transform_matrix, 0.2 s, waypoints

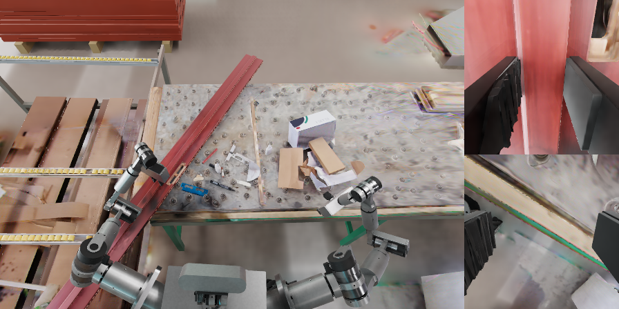R 351 -454 117, 24 2 -97, 60 -79 13, 72. L 459 333 56, 1 -2 -100, -42 -91 1, 30. Camera -106 -36 1238, 53 1 -85, 5 -100 2
right matrix: 0.767 0.595 0.238 0.351 0.609 -0.793 0.019 -0.454 0.200 0.130 -0.971 0.117; gripper: 0.072
left matrix: 0.906 -0.424 0.009 0.459 -0.424 -0.906 -0.017 0.333 0.016 0.011 -1.000 0.056; gripper: 0.030

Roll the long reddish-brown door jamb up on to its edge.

right matrix: 0.768 0.595 0.238 0.351 0.609 -0.793 0.019 -0.454 0.200 0.131 -0.971 0.117
left matrix: 0.945 -0.326 0.011 0.454 -0.326 -0.945 -0.016 0.334 0.016 0.011 -1.000 0.056; gripper: 0.000
